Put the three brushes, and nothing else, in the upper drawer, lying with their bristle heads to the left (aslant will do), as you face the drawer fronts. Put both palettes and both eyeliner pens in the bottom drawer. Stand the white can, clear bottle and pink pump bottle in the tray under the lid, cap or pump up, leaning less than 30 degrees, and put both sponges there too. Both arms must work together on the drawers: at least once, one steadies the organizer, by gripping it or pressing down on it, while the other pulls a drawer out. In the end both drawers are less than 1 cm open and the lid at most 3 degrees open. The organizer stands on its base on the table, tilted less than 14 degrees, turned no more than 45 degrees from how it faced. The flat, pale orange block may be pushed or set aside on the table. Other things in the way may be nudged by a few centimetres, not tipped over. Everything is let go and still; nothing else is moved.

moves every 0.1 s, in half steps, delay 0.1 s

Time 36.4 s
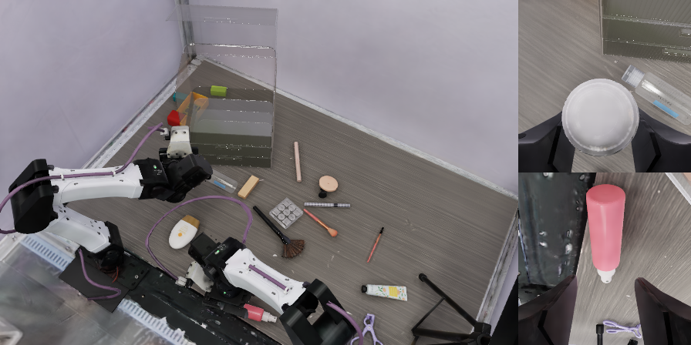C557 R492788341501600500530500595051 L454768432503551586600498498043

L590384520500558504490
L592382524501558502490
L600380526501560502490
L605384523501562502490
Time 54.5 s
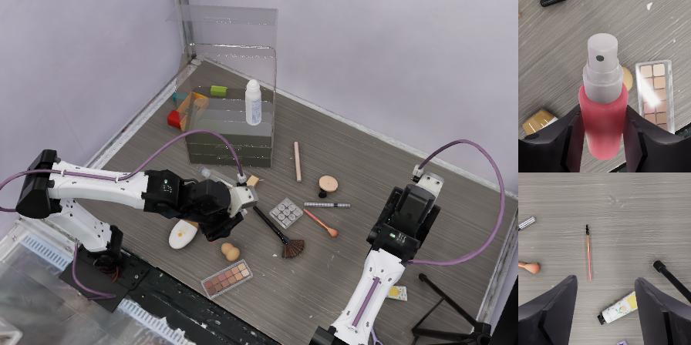C557 R583749377540565565585500447051 L481769387557577528542502409031

L502440592519454458490
L502438595522454459490
L500436596523454458490
L499436594526454458490
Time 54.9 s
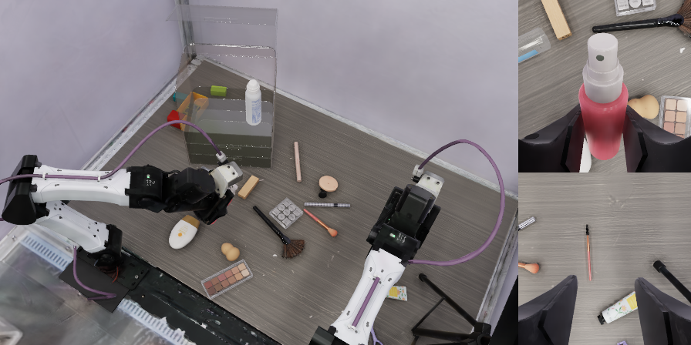C557 R583749377540565565585500447051 L479763399561564547559502420031

L497434595529454459490
L496430596530454461490
L495428599532454460490
L492426599534454463490
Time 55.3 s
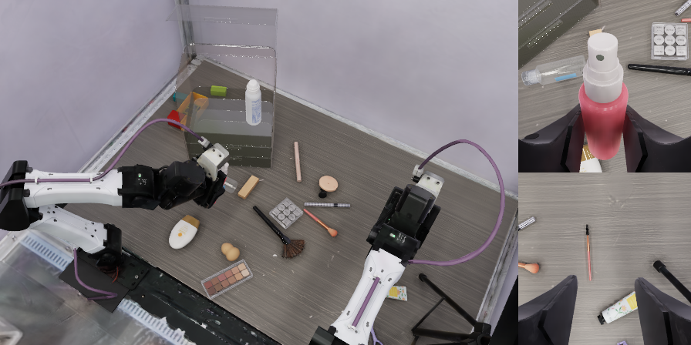C557 R583749377540565565585500447051 L476757412557549566575502434031

L489424598536456464490
L489422598539456467490
L485420598540456469490
L485420598542456472490
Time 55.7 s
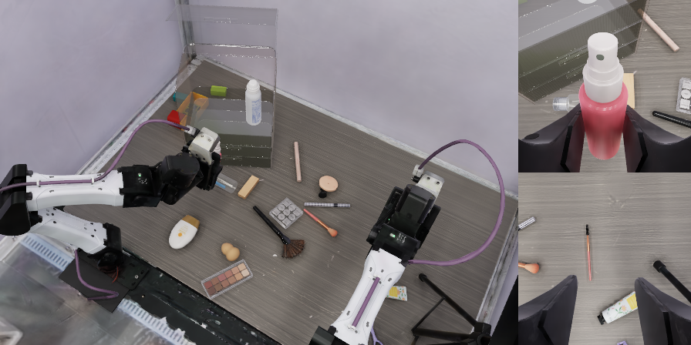C557 R583749377540565565585500447051 L474750425547530583587501450031

L486424595544456476490
L489436598540460480490
L492440601536464483490
L495446580528474485490
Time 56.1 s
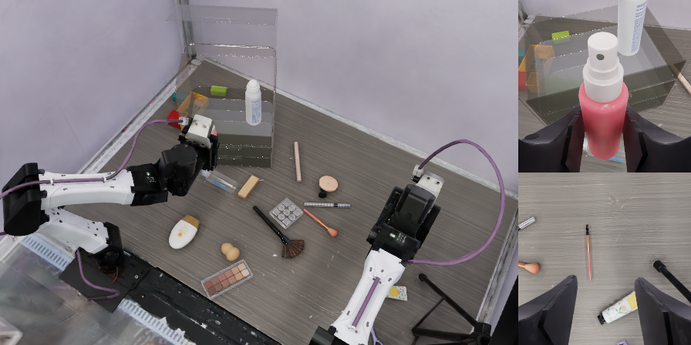C557 R583749377540565565585500447051 L471744439531512594595503469031

L506456579520486487490
L517464581514494489490
L519470570510500489490
L528470577510504489490
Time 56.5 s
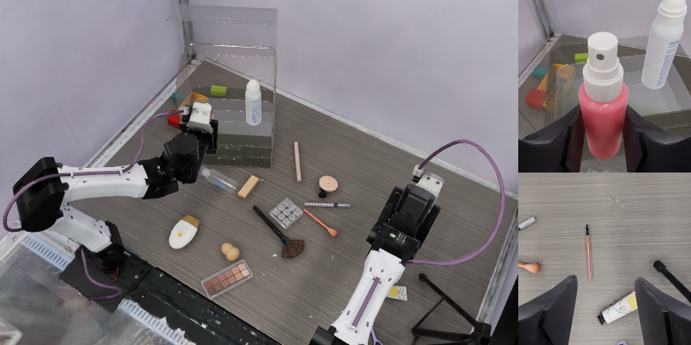C557 R583749377540565565585500447051 L469743451520507598598503480031

L538466578510508489490
L538462566510510489490
L537472576508508490490
L538478578508510490490
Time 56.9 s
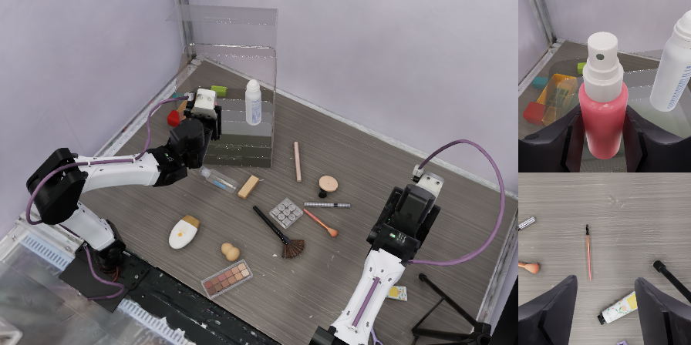C557 R583749377540565565585500447051 L471743460520507598598503479031

L534476568510510489490
L534486575509508492490
L535490577511510491490
L534480568511510491490
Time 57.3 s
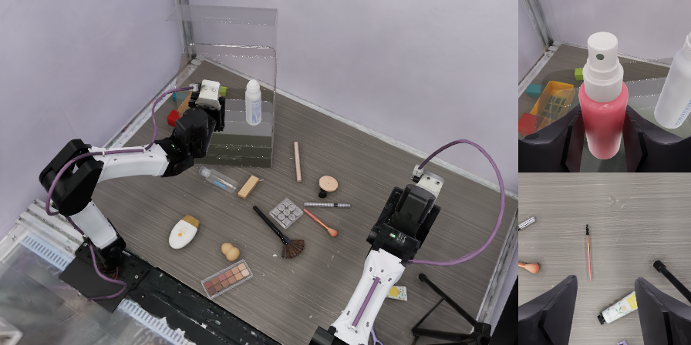C557 R583749377540565565585500447051 L473747470521507598598503479031

L532486576511508491490
L532486579513508490490
L533478569513508487490
L530498564513508490490
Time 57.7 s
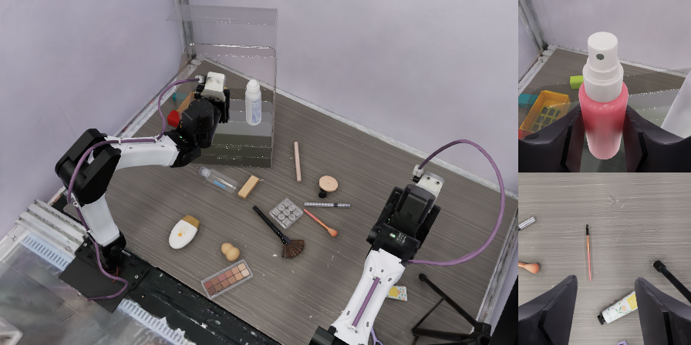C557 R583749377540565565585500447051 L475751480521508598598502479031

L525506553511508491490
L525496545513508490490
L522500540513506490490
L519496535514506489490
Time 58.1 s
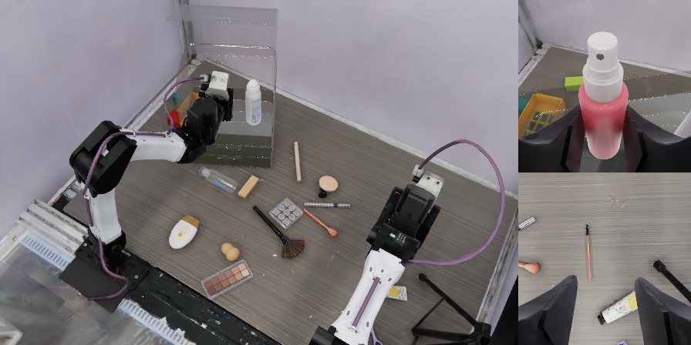C557 R583749377540565565585500447051 L477758484522509597598503478031

L520494532514506489490
L518494529513506490490
L514492527513506490490
L512488523513504490490
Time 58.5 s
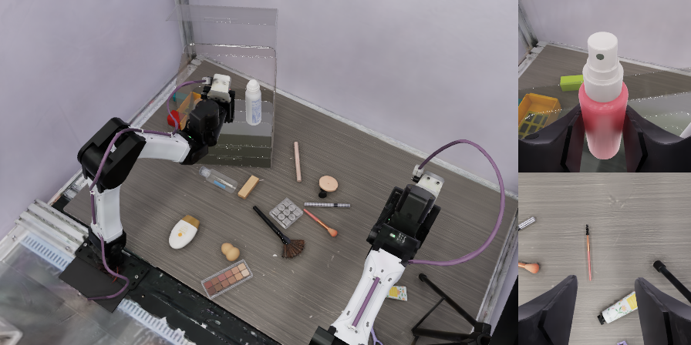C557 R583749377540565565585500447051 L478761486522508597597502478031

L511490522511504491490
L510492520510504494490
L509496518510504494490
L508498516510504494490
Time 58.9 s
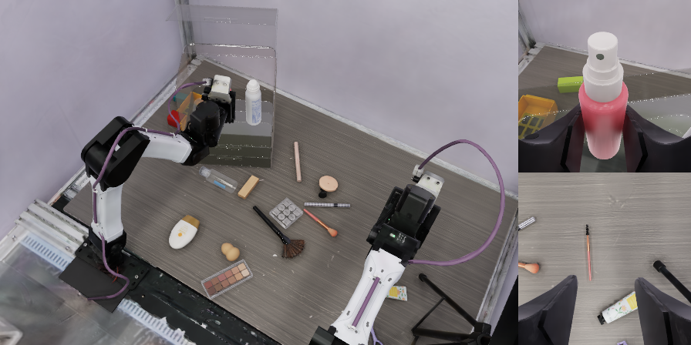C557 R583749377540565565585500447051 L478762487522506597597501478031

L508500516509504495490
L507498515509504495490
L506496513507504496490
L505496511507504496490
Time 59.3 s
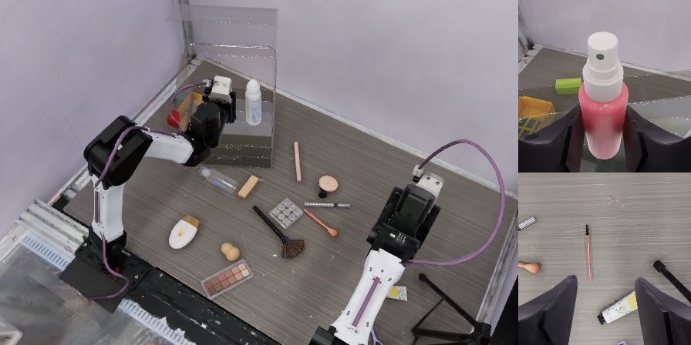C557 R583749377540565565585500447051 L479763488522505597597500478031

L503496512505504497490
L505496511505504497490
L505496511505504497490
L505496511505504497490
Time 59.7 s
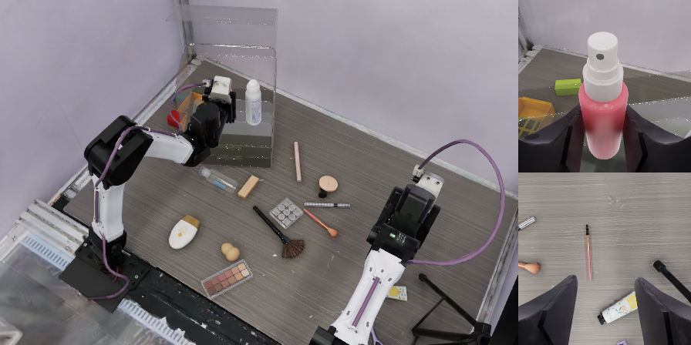C557 R583749377540565565585500447051 L479763488523504597597499477031

L505496509
L503496505
L504496502
L503498501
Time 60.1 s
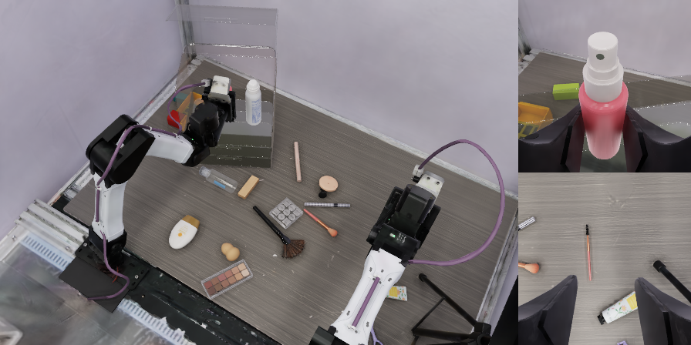C557 R583749377540565565585500447051 L479762489524502597597499476031

hold
hold
L501498502500500500536
L501498502500500500536
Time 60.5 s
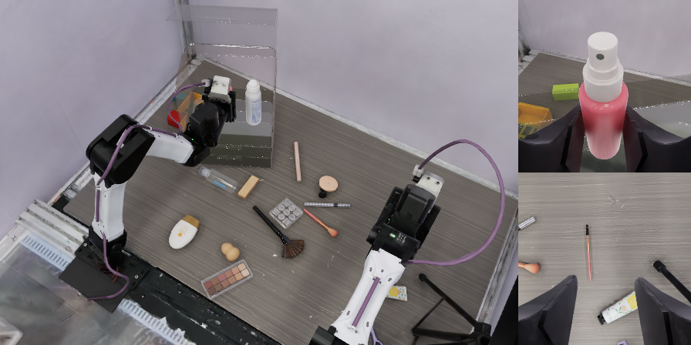C557 R583749377540565565585500447051 L479762489525502597597499475034

L501498502500500500530
hold
hold
hold
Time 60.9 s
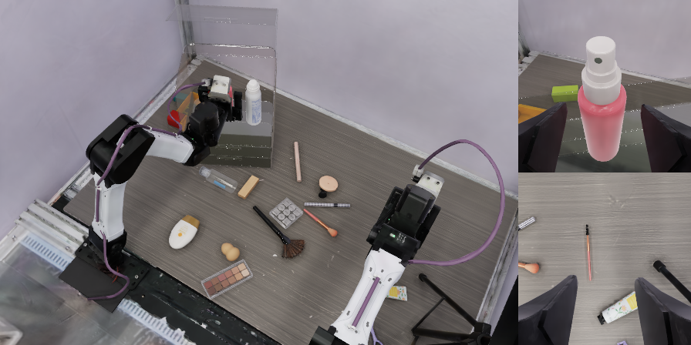C557 R583749377540565565585500447051 L479762489525501597597499475065

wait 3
L499484494
L498462489
L493442474
L488420458
L483408433
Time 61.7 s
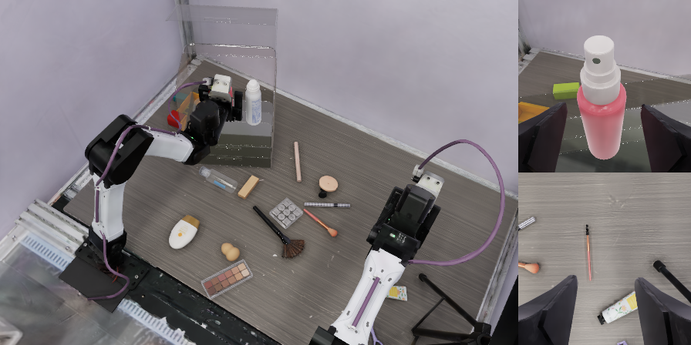C557 R583749377540565565585500447051 L479760488525504597597500475065

L478418415
L481456418
L476490414494498506500
L473506413493496507500
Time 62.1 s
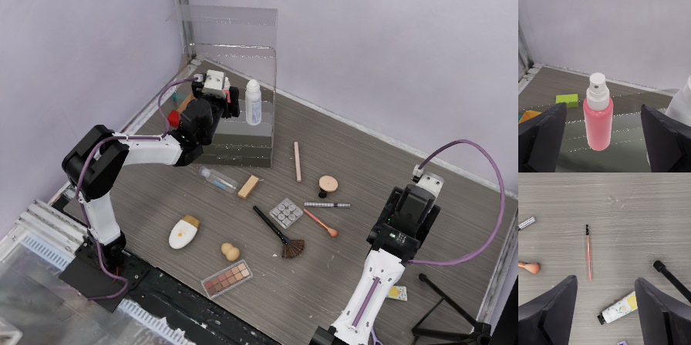C557 R583749377540565565585500447051 L478746478527498596596497473065

L472512419493496507500
L473498413496496505500
L471492410498494501500
L470498420498494504500
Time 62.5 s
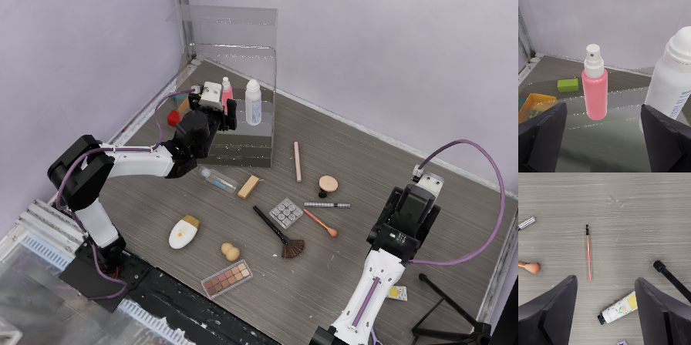C557 R583749377540565565585500447051 L476746466527500596596498473065

L470500416498494504500
L467500415498492504500
L466508422496492505500
L471512426487504510500
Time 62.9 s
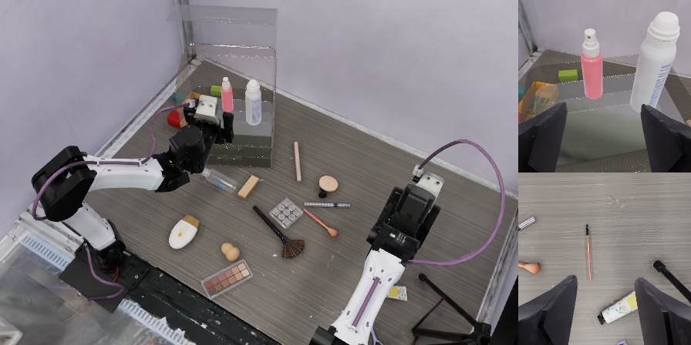C557 R583749377540565565585500447051 L475744453528500596596498472065

L470518436478512514500
L477532446470524520500
L486544454464532522500
L501554464460538527500
